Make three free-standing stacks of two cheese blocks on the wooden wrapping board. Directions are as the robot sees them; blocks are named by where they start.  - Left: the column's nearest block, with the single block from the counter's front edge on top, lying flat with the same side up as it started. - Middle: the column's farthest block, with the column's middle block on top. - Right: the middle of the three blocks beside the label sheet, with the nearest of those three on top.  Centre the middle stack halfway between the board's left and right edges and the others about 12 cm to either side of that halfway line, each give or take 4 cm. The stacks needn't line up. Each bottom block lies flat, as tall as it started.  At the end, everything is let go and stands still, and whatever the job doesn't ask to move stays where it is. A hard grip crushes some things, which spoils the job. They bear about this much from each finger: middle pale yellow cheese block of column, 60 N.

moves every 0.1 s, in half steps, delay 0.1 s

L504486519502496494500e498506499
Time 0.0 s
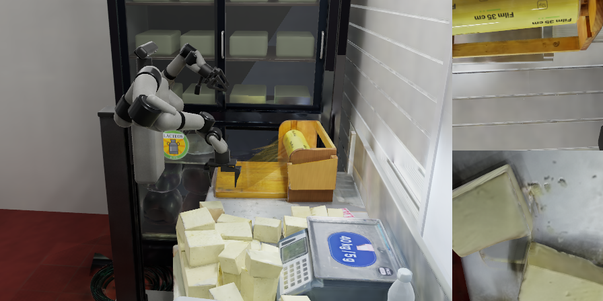C521 R498684646503600498599497488089e438597598 L503614754579561493512497599089e418631802

R499502494 L513452572501486479500e497522493
R499502494 L515416640503472462500e498544485
L500406685499462454500e505562477
L479426688495462459500e516566472
L470458661492468469500e524558473
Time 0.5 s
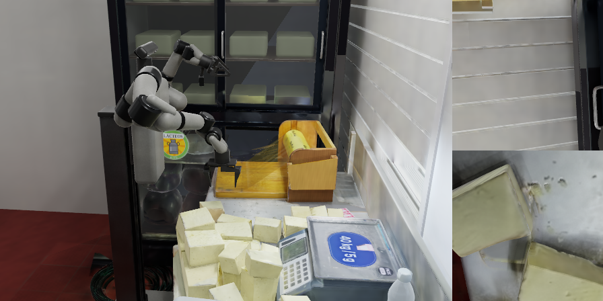C521 R498684646503600498599497488089e438597598 L505600783591539512489494599089e419639799

L479482600493480481500e522538481
L490494538495492492500e510516492
L498498506
hold
hold
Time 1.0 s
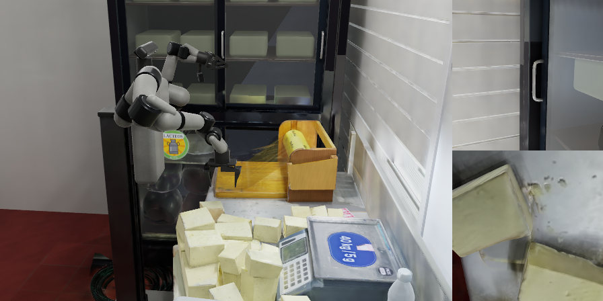C521 R498684646503600498599497488089e438597598 L501596801593529523476501597089e422646796

hold
R504500500500498500500e500500500
R513502499499492497500e502498501
R523504498499484494500e502496501
R530508493498478492500e502494504
R537508495496470491500e504492505
R540508493493464488500e507490507
R539510491492460490500e507488507
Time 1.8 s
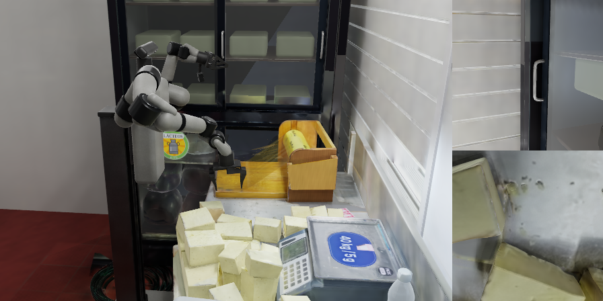C521 R505687644509600498599491507089e438596599 L501596801593529523476500597089e422646796

R535512487491456492500e507488507
R529514481487452494500e507486507
R518516476485450498500e506484509
R508518472485448502500e506484509
R502518463482450505500e506484509
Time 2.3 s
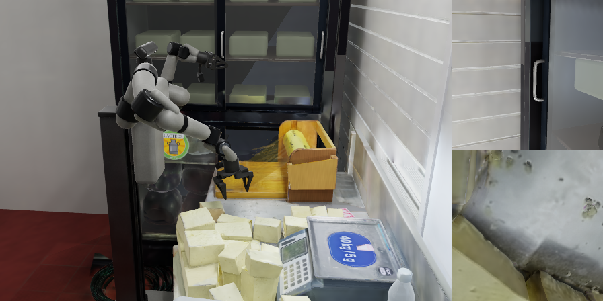C521 R510692640515599494587490549089e440593601 L501596801593529523476500597089e422646796

R493518455481454507500e506486509
R487516454482456510500e505486508
R482512450481460514500e505486508
R484508451482466513500e505488508
R482506458484474511500e503490507
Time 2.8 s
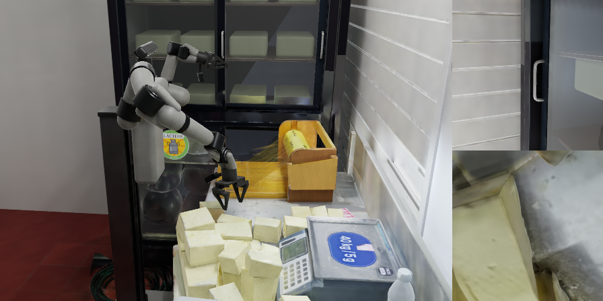C521 R507696630511598485563505577089e441590602 L501596801593529523476500597089e422646796

R486504467487480509500e502492504
R492500479494488506500e502494504
R499498490496496502500e502496501
R502498497
hold
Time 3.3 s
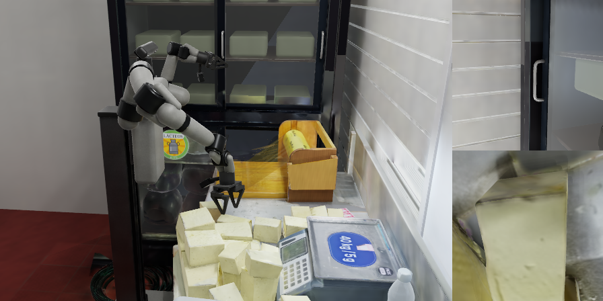C521 R504698623507597478551515585089e441589603 L501596801593529523476500597089e422646796

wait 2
R498514499500498500500
R496528502500496500500
R496536500
R495536497
R500532493
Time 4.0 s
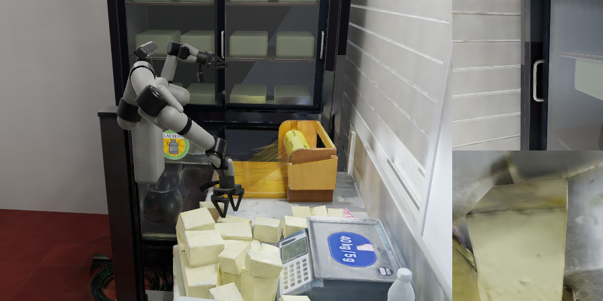C521 R504702623508597478549516586089e443591603 L501596801593529523476500597089e422646796

R502530494
R500528496
R499524497
R502520497
R502520497
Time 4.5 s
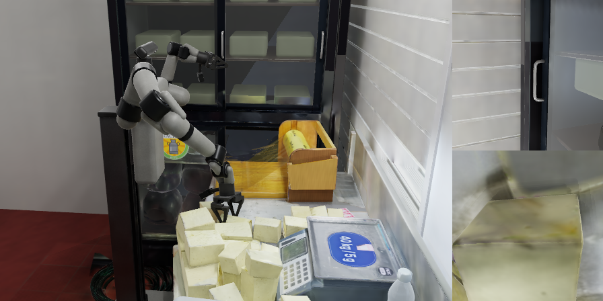C521 R503709621507597478549516586089e445595603 L501596801593529523476500597089e422646796

R502512497500500500460
R501506498500500500460
R502502501500500500468
R502502504501500498484
R502502504501500498484
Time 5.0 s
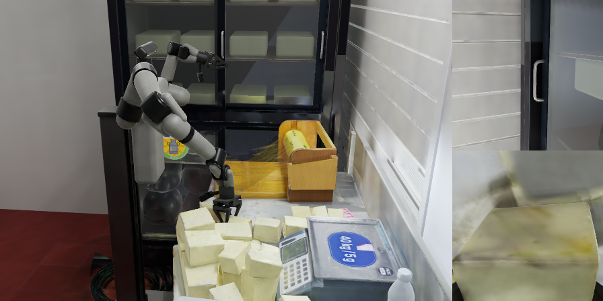C521 R503711620506597477549517585059e446596603 L501596801593529523476500597089e422646796

R502500504501500498484
R502486504
R503470502
R503442514
R506416516
R512410541498496496490
R511418569497494498490
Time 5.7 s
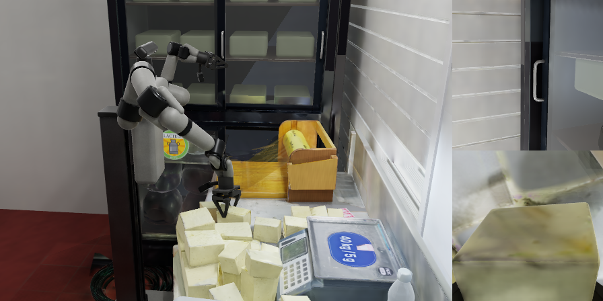C521 R503701625507597478548516586058e444591604 L501596801593529523476500597089e422646796

R509426589498492499490
R513428594499492497490
R516426593500494496490
R515428592499494497490
R512430593499492497490
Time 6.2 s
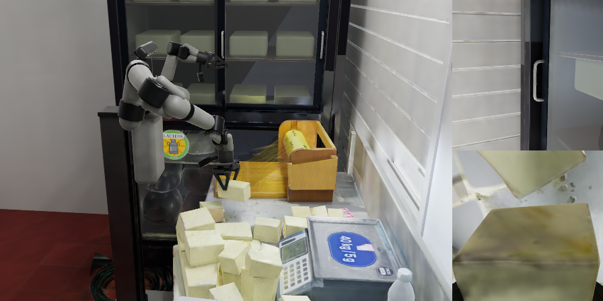C521 R503684647507597478543517589058e445584606 L501596801593529523476500597089e422646796

R510430592498492496490
R509438579498494496490
R509446568499494497490
R506468535
R505484510
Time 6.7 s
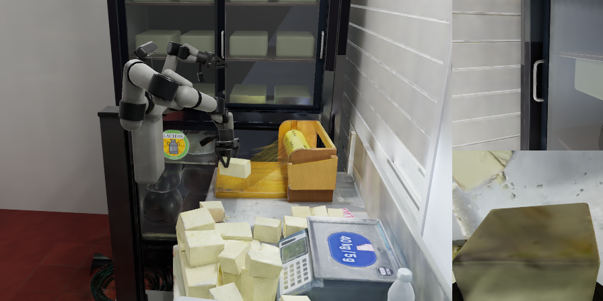C521 R504671667509597479538516591058e451582611 L501596801593529523476500597089e422646796

R502494497
R503494495
R502494497
R501494498
R502496501
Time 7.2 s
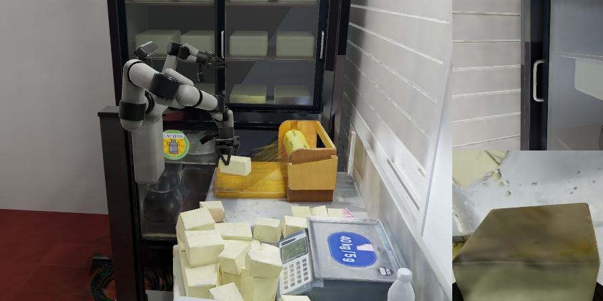C521 R504670668510597478537516591058e452581612 L501596801593529523476500597089e422646796

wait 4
R502502501e503502502
R507510507499498502490e515506507
R515520514496498502490e529514514
R522532526495496504490e544522524
R526542538497492505490e555530533
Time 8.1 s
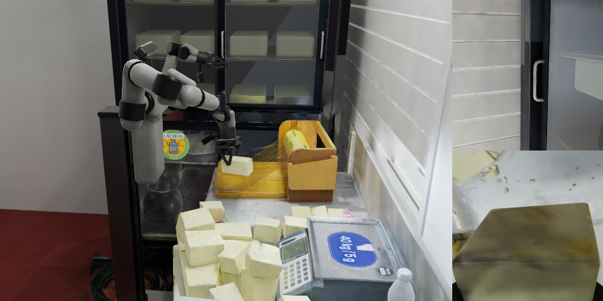C521 R507672670509597477537518591058e455583614 L501596801593529523476500597089e422646796

R528550549497490505490e561536542
R527554562497490505490e566544552
R525558576495488504490e569550563
R526560590495486504490e569554575
R521560604496486502490e564556586
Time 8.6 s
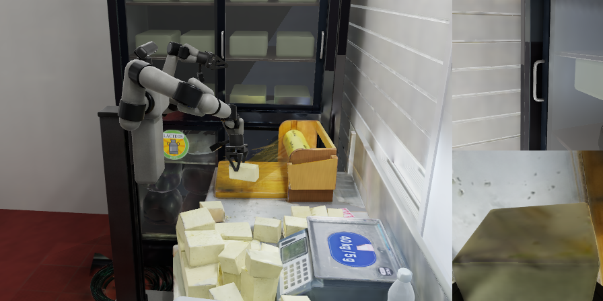C521 R514684683507596474530523592058e470592626 L501596801593529523476500597089e422646796

R514556616499486502490e557556593
R505552626499486502490e547556601
R498546634499486502490e536554606
R490538641502486501490e526548612
R483526646503486499490e514542611
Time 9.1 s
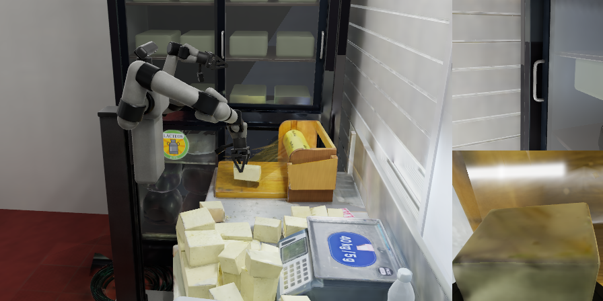C521 R519696712509596473522525594058e482605650 L501596801593529523476500597089e422646796

R475516643504488498490e505534608
R468506639506490499490e496526602
R465496632507490497490e489520595
R466490620507490497490e484514587
R465486606506492499490e482508576
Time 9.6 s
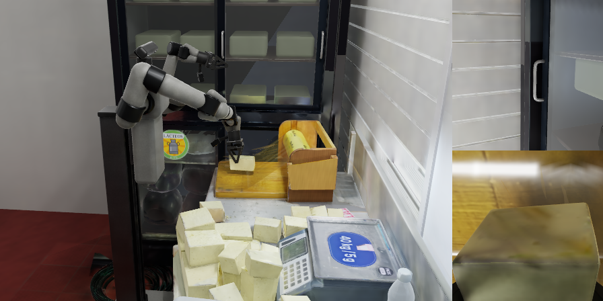C521 R514697745513597478515520597058e483612675 L501596801593529523476500597089e422646796

R467484588504494498490e481504564
R470484573504494498490e482500550
R477486554504496498490e486500536
R485492531e492500521
R495500511e496500510
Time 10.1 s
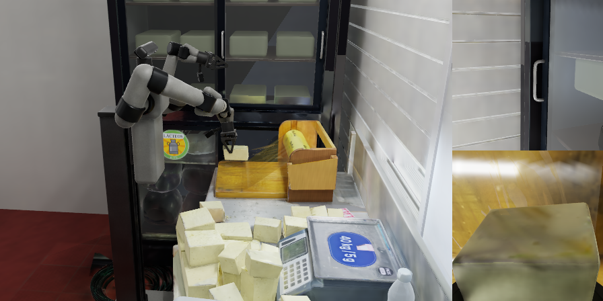C521 R508693764515597482512516598058e479612688 L501596801593529523476500597089e422646796

R499504502
R498504499
R496504502
R497504501
R496504502
hold
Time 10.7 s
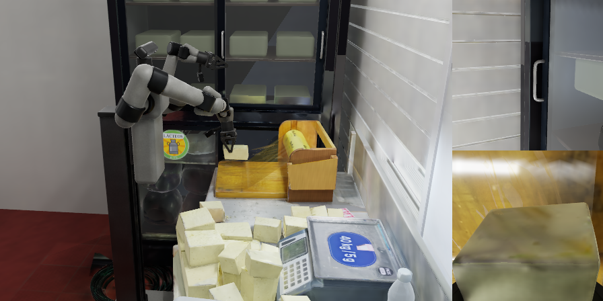C521 R508693764515597482513517598058e479612689 L501596801593529523476500597089e422646796

hold
hold
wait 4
R500504500
R500508500
R500512500
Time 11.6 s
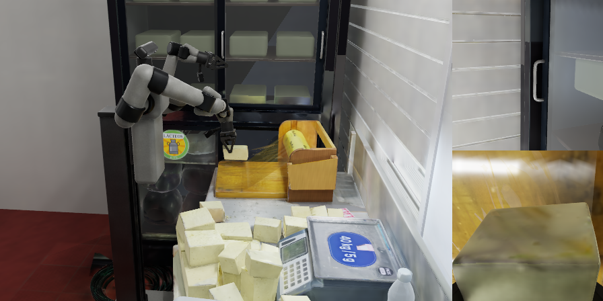C521 R508694764515597481513517598058e479612690 L501596801593529523476500597089e422646796

R499508502
R499508502
R498508503
R499510502
R498508503
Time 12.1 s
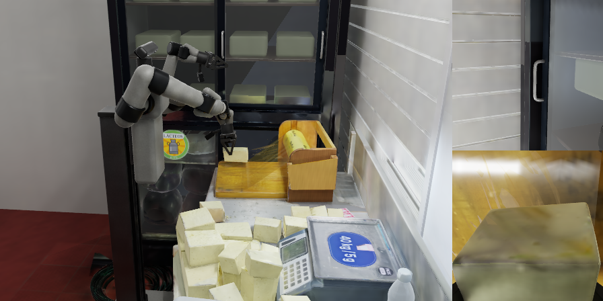C521 R508696764515597481513517598058e478614690 L501596801593529523476500597089e422646796

R498508503
R498510503
R498512503
R499508502
R498508503
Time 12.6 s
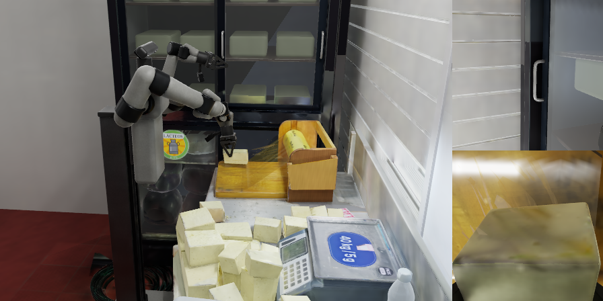C521 R508698764515597481513517598058e478615691 L501596801593529523476500597089e422646796

R499510502
R498510503
R498508503
R498508503
R498510503
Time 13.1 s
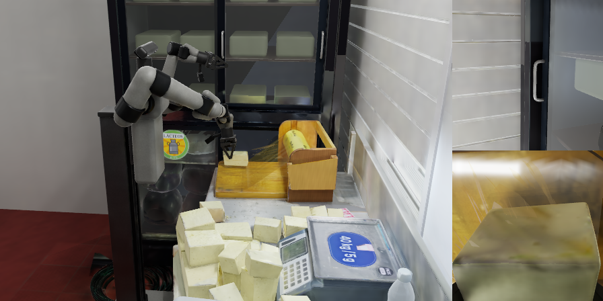C521 R508701764515597481513517598058e477616692 L501596801593529523476500597089e422646796

R498510503
R498506503e500516496
R498506503e500516496
R498510499
R497510498
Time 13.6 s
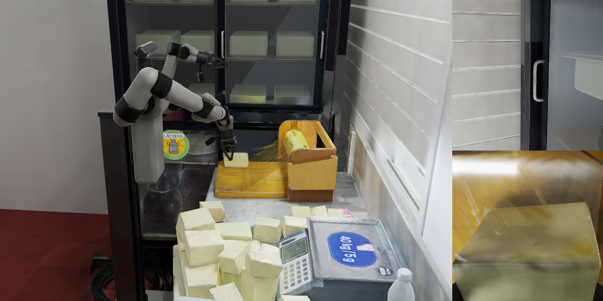C521 R508703764516597482513516598058e477619692 L501596801593529523476500597089e422646796

R498508499
R500506500
R500508500
R500500500
hold
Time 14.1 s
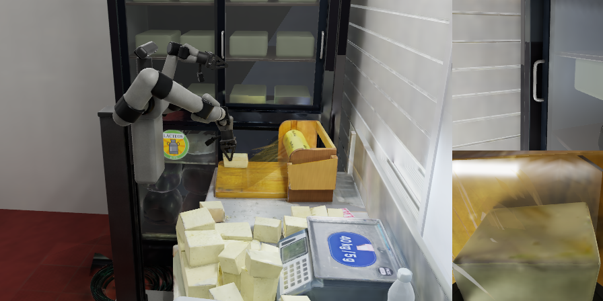C521 R508704765515597481513517598058e477619692 L501596801593529523476500597089e422646796

hold
hold
R498502499500500500533
R499502502500500500533
R499500502500500500524
R499502497500500500505
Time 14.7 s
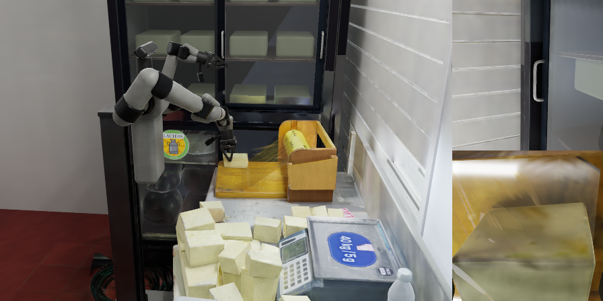C521 R508703765515597482513516598087e477619692 L501596801593529523476500597089e422646796

hold
hold
hold
R498480503
R495460508
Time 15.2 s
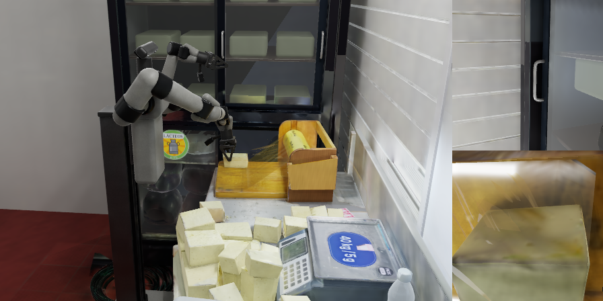C521 R507703765516597482512516598089e477619691 L501596801593529523476500597089e422646796

R489432495
R487416480
R495432452498498499500
R501454432500498500500
R507480448e513462458
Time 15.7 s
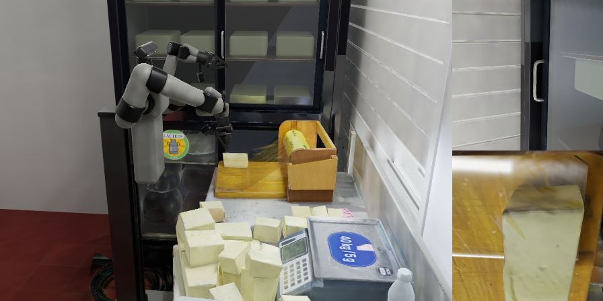C521 R503687765516597485509514599089e481612685 L501596801593529523476500597089e422646796

R510496473e501472491
R509496496
hold
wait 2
R501502498e500500500
R511508486499498497500e502502489
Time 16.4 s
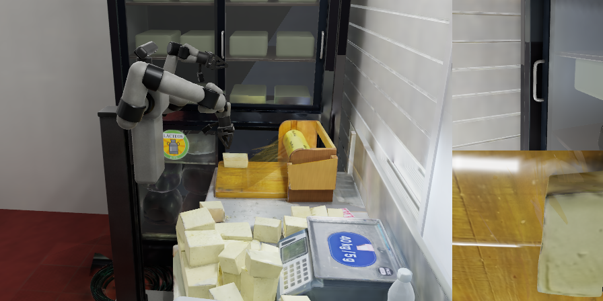C521 R505685757516597483510515598089e483607678 L501596801593529523476500597089e422646796

R529516466500496496500e507504471
R543524444503494492500e510504452
R557532418501494491500e509504434
R559536400499492490500e507502422
R559534388502490489500e502500411
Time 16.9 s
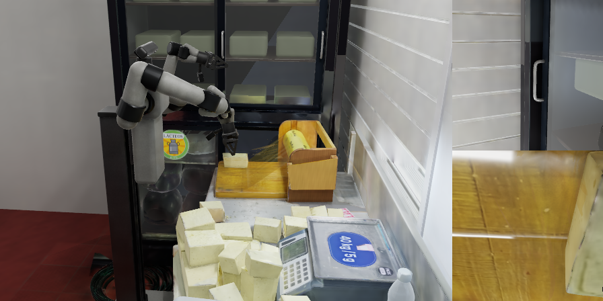C521 R512690747522597487506512599089e484608668 L501596801593529523476500597089e422646796

R552534374501488491500e494496401
R544534357500488493500e487492394
R532530350499488494500e477488388
R516526342499486497500e466484386
R500520341500486500500e453478387
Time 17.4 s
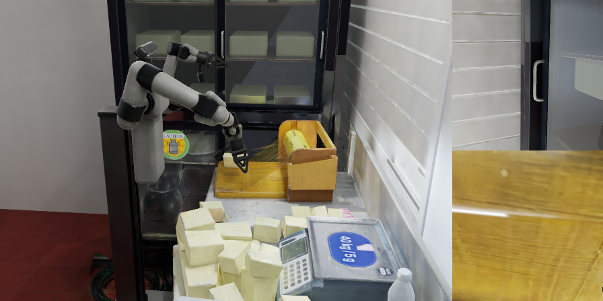C521 R522698715529595493494509599089e481606644 L501596801593529523476500597089e422646796

R483516337499488502500e444472391
R467510344500490504500e434470396
R451504350500490507500e426468405
R439498361500490507500e417464414
R431494370500492507500e414462426
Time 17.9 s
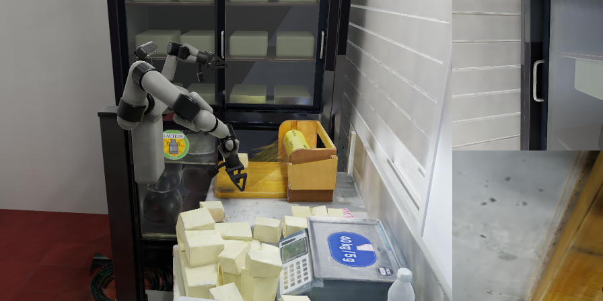C521 R514701679527596499481506598089e466600618 L501596801593529523476500597089e422646796

R426490386501494510500e411464438
R424484399502496511500e414466449
R425482417502496511500e416466461
R429484429501498510500e424470470
R440484442500500507500e433474479
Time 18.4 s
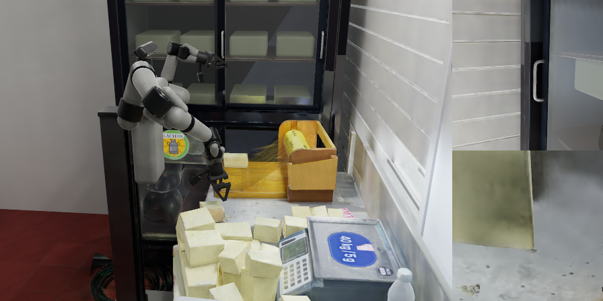C521 R495699655518598503475501597089e446592605 L501596801593529523476500597089e422646796

R450486456501500506500e445478486
R463488469e459484490
R480492480501498503500e474490495
R490496489e491496499
R498498492
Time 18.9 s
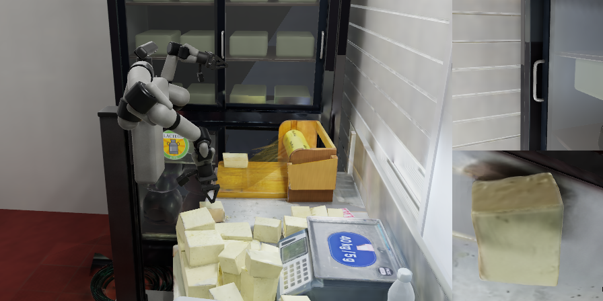C521 R485696648514599506474498597089e435588601 L501596801593529523476500597089e422646796

R500498493
R499500494
R500500493
R499500494
hold
hold
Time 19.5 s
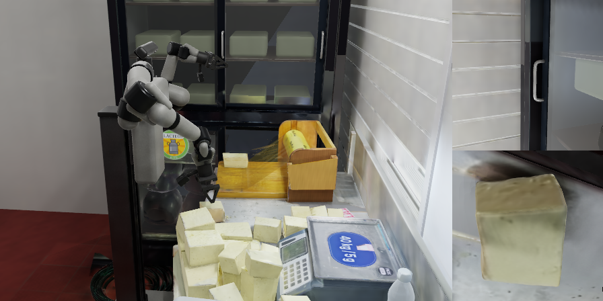C521 R485696647514599505474499597089e435588601 L501596801593529523476500597089e422646796

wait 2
R508516495
R515534491
R513544494
R507544507
R508538510
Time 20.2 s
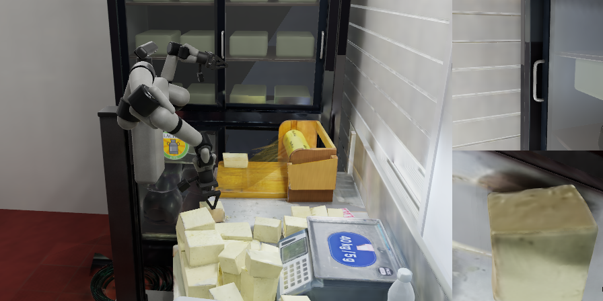C521 R486702644513599504474500597089e437591601 L501596801593529523476500597089e422646796

R507532507
R506524509
R507520507
R508520505
R508518505
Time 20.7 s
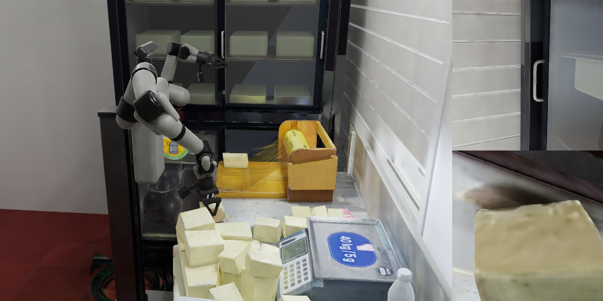C521 R486708645513599504474499597089e441595602 L501596801593529523476500597089e422646796

R507510507501502498461
R507504507501502498461
R508502505501502498476
R508500503499502497489
R508500503499500497490
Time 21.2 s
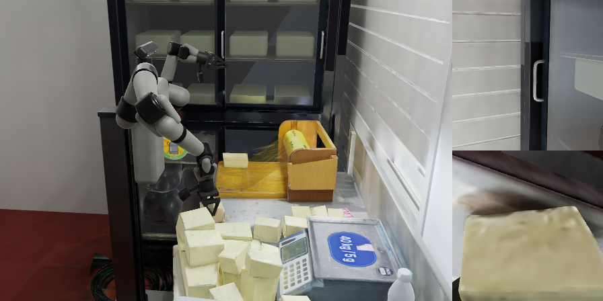C521 R486711645513599504474499596061e442596602 L501596801593529523476500597089e422646796

R509502501499502497490
R512490503
R518478505
R527458506
R533440504
R538426510
R538422510
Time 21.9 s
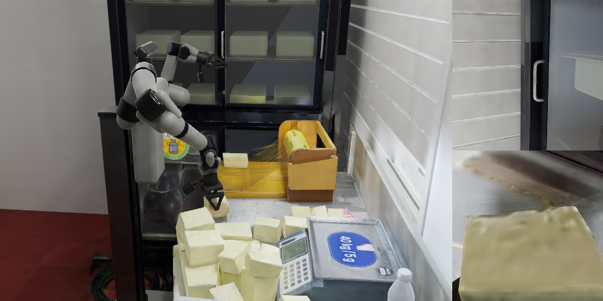C521 R491703646513599504475499597061e442593602 L501596801593529523476500597089e422646796

R533422526
R531422541499502497490
R520438553
R514454556501500498490
R505476534
